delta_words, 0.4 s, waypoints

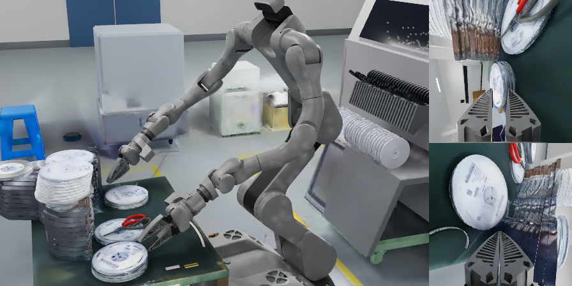R -437 882 1964, -57 58 -58, -33 -81 -49, 0. L -226 881 1462, -74 44 -52, 35 90 26, 39. Base. Camera 939, 0 34 94, 100 0 0

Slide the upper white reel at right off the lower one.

R right 0 tipaway 0 L right 11 up 16 away 7 tipaway 0 open 2 B500500500
